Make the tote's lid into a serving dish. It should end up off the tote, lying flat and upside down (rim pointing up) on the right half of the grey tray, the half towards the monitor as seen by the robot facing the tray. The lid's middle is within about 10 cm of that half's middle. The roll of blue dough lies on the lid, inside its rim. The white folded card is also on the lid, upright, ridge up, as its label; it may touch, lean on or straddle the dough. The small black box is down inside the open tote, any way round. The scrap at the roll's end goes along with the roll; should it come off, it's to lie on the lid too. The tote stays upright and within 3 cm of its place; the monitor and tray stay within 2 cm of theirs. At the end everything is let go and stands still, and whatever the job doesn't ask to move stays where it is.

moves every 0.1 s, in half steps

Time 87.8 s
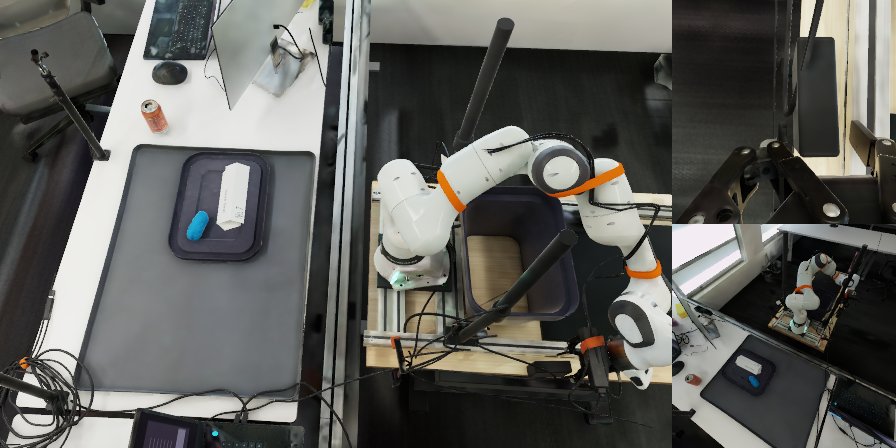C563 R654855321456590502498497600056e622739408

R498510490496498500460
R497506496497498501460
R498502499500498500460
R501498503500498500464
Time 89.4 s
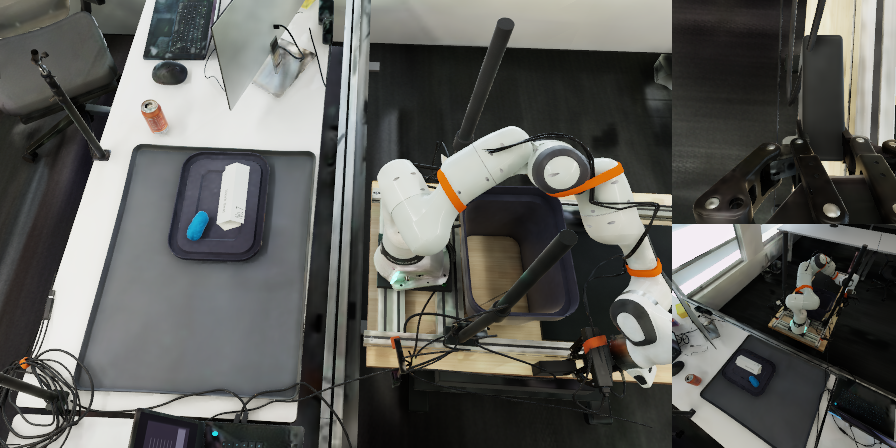C563 R657855320457590499496499600027e622741409

R559410492
R541390479
R517394473499504506490
R504406473500504504490
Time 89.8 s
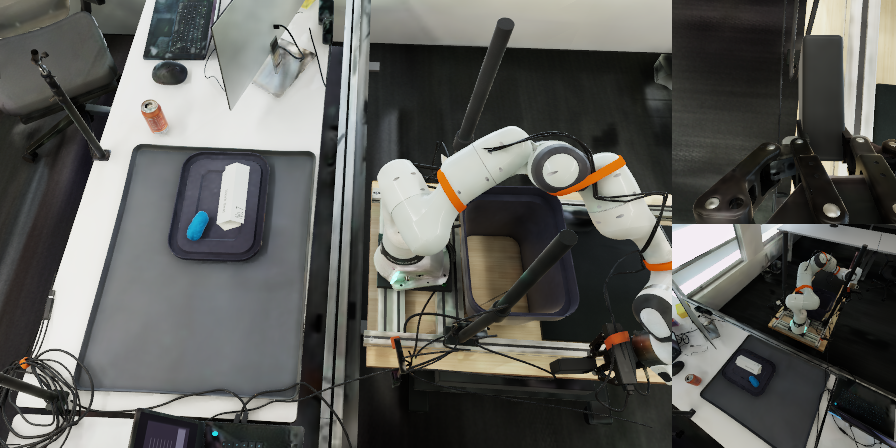C563 R665843319458591498495500600027e622739408

R497432483500506504490
R495454491502504505490
R494470495502504505490
R493476497502504505490
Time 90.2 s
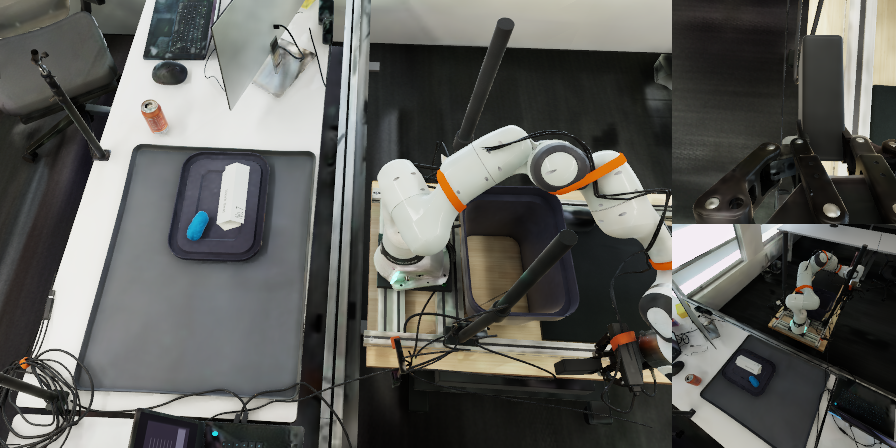C563 R666839318459591498495500600027e621738407

R494476495502504505490
R494476495502504505490
R497480496
R501486498
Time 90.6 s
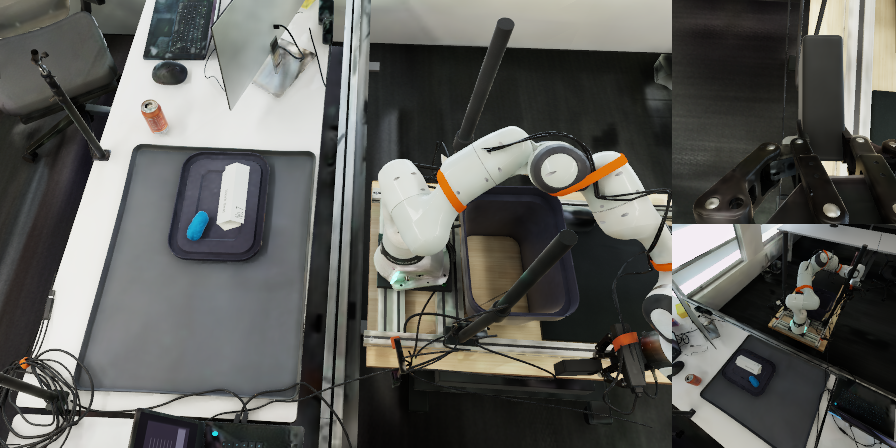C563 R664836317456590499496499600027e621737406

R503492504
R502498505
R500502504
R500504504
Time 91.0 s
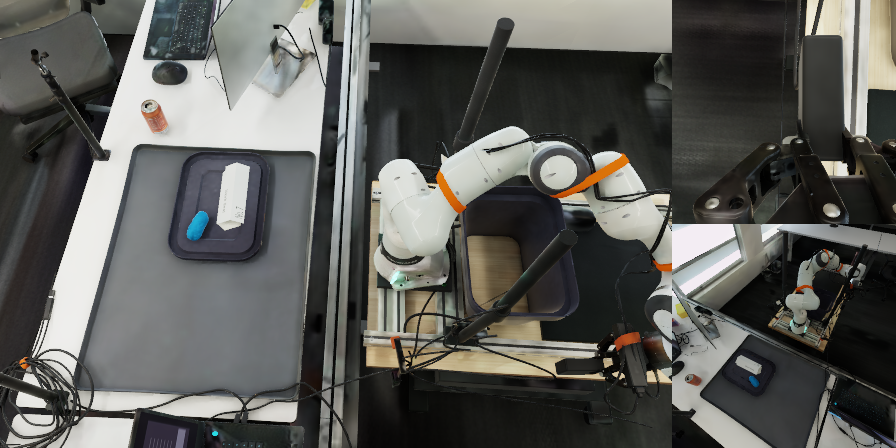C563 R665835318457590500497498600027e620736405

R499504502
hold
R497502496
R497502496
R497502496
R497502496
R497502496
R495484497504498500490
R493468497510496498490
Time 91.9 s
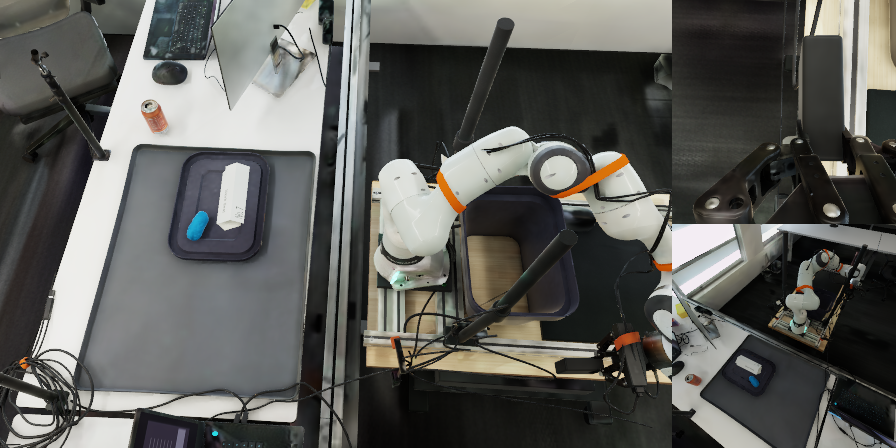C563 R665835318456590501497498600027e620735404

R487432498522490495490
R484400501534486494490
R480364508545484488490
R476342513552482483490
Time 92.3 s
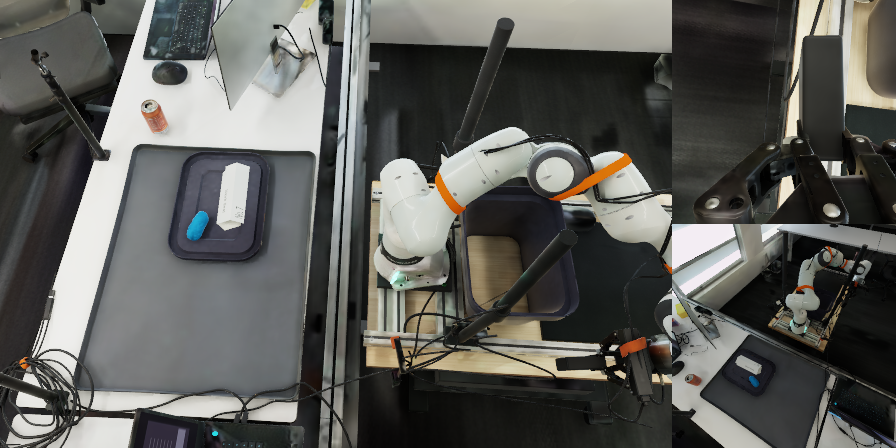C563 R661823318457589512492483598027e617730399

R473332525556482480490
R468330536557480478490
R464340558553482477490
R458352575551482476490
